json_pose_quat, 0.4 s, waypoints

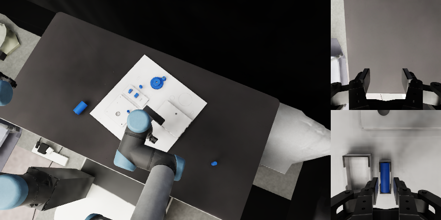R 386 -90 52, -1 0 -100, -30 -95 0, 22. L 350 480 185, 0 0 -100, 0 -100 0, 44. Camera 269 -231 1130, 22 9 -97, 39 -92 0
{"right": {"position": [0.386, -0.090, 0.052], "rotation": [0.000, -0.989, 0.151, 0.003], "gripper": 0.022}, "left": {"position": [0.350, 0.480, 0.185], "rotation": [0.001, -1.000, -0.002, 0.001], "gripper": 0.044}}

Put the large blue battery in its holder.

{"right": {"position": [0.388, -0.090, 0.061], "rotation": [0.001, -0.989, 0.149, -0.001], "gripper": 0.052}, "left": {"position": [0.349, 0.481, 0.184], "gripper": 0.045}}
